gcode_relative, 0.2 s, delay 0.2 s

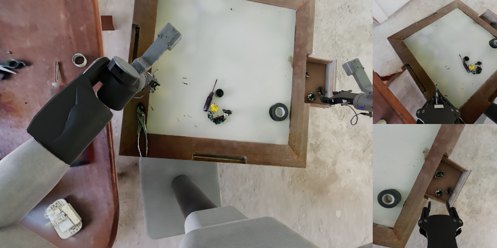R 394 -556 86, 25 -9 -96, 25 -96 15, 49. L 491 146 167, 28 -27 -92, -73 -68 -1, 5. Camera 311 172 849, 3 -18 -98, -10 -98 17

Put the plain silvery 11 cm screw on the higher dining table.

T1 G91 G1 X0.0 Y0.0 Z0.0 A0.0 B0.0 C0.0 S49.5
T2 G91 G1 X7.2 Y19.3 Z1.2 A-0.4 B-0.1 C2.8 S0.0
